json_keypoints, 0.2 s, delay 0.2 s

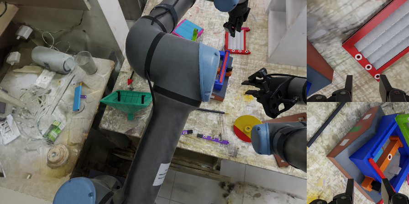R 468 -158 222, 36 53 -77, 56 53 63, 33. L 794 -113 134, -5 -18 -98, 80 -59 7, 32. Camera 91 7 885, 36 21 -91, 23 -96 -13
{"right": {"points": [424.1, -221.9, 313.6, 452.8, -172.1, 205.1, 482.4, -144.1, 238.5]}, "left": {"points": [799.9, -91.0, 252.3, 814.4, -128.1, 136.1, 772.7, -97.4, 132.7]}}

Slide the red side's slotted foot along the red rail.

{"right": {"points": [424.1, -221.8, 313.6, 452.9, -172.0, 205.2, 482.2, -144.2, 238.3]}, "left": {"points": [798.7, -117.2, 238.4, 816.7, -146.4, 120.5, 770.3, -122.9, 119.1]}}
